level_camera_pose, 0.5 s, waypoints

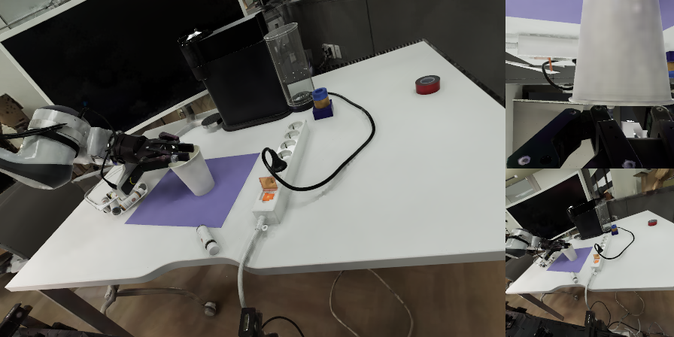R -278 261 559, 92 36 -12, 13 -1 99, 34. Camera 376, -22 53 82, 93 38 0
R430565390592536488513499599034

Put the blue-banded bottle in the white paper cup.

R425557390592538491509503600033
